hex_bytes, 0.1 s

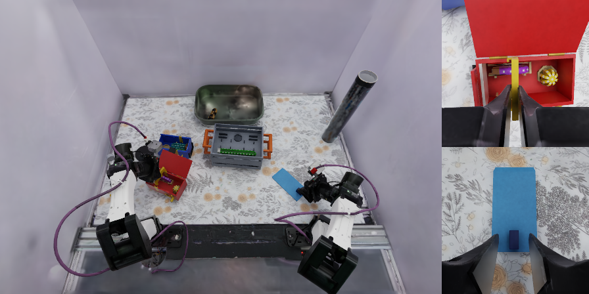R 323 906 380, -53 54 65, 78 0 63, 40. L -269 876 428, 38 77 52, 89 -14 -44, 8. Camera 975, -1 84 54, 100 1 0

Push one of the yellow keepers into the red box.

8008008008008008009197F281080F848805839FFF
